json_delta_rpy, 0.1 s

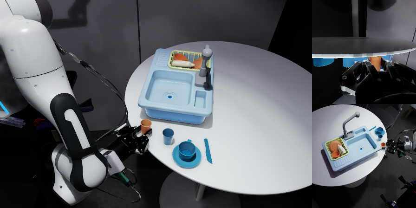R 561 -174 24, 68 73 -4, -74 68 0, 35. Camera 589 -720 686, 1 72 -70, 100 -2 0

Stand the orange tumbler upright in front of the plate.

{"arm": {"position": {"x": 1.0, "y": -0.1, "z": 1.0}, "rotation": {"roll": 0.1, "pitch": -0.2, "yaw": 0.1}, "grip": 0.00}}
